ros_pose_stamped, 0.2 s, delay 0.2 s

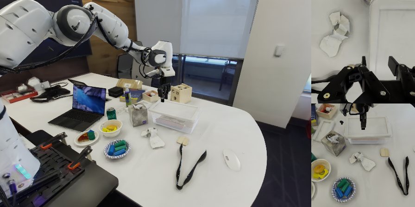R 724 -197 228, -2 0 -100, 100 5 -2, 48. Camera -49 -614 642, 76 47 -45, 52 -85 -2
pose: {position: {x: 0.7240, y: -0.1973, z: 0.2275}, orientation: {x: -0.690, y: -0.724, z: 0.006, w: 0.006}}
gripper: {position: 0.0479}

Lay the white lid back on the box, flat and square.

pose: {position: {x: 0.7046, y: -0.1865, z: 0.2531}, orientation: {x: -0.692, y: -0.722, z: 0.002, w: 0.007}}
gripper: {position: 0.0474}
